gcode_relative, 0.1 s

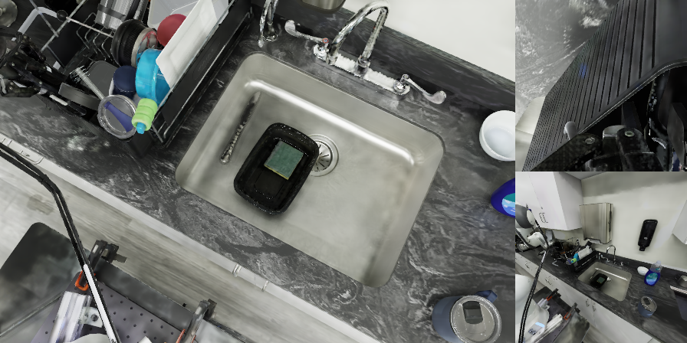R 435 346 159, 18 -53 -83, 88 47 -11, 24. Camera 255 -222 943, 26 15 -95, 48 -88 0

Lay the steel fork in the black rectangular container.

G91 G1 X0.5 Y-1.1 Z-1.3 A0.0 B0.0 C0.0 S24.7
